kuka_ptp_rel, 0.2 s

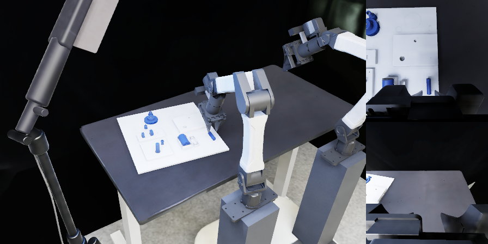R joints 0 72 73 -41 -1 -1, 339 -251 235, 77 0 -64, 1 -100 0, 74. L joints -15 100 69 -36 -1 -4, 348 156 54, 38 -9 -92, -19 -98 2, 33. Camera -520 848 886, 69 -43 -58, -53 -85 0

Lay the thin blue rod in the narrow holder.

L: PTP_REL {A1 0.01, A2 0.47, A3 -0.61, A4 1.09, A5 0.20, A6 0.11}
L: GRIP(32.5)
